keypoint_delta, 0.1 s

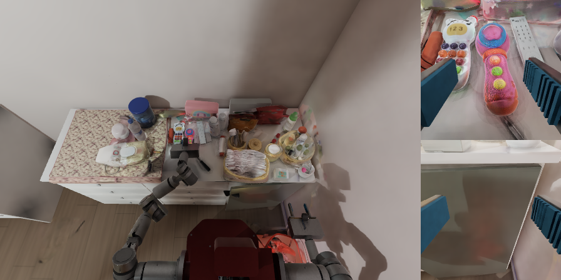R 444 1140 210, 1 34 94, 100 1 -1, 74. L -155 1031 554, -2 62 78, 100 0 3, 59. Camera 1128, -2 88 48, 100 2 0

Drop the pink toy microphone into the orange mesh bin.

R500500500 L504507501493501502502501499
